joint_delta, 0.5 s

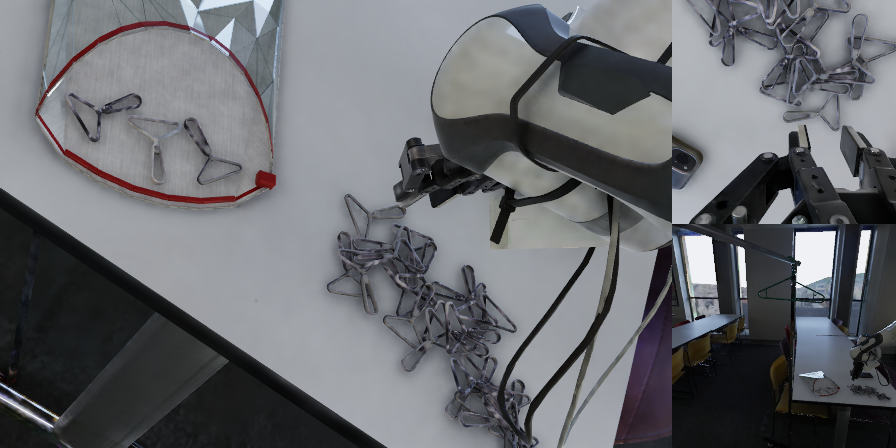R joints -28 40 2 -98 1 145 -27, 636 -310 79, 12 -5 -99, 0 100 -4, 31. Camera 302 210 696, 38 -52 -76, -22 -85 47

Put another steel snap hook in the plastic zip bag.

R469550479598519402535499
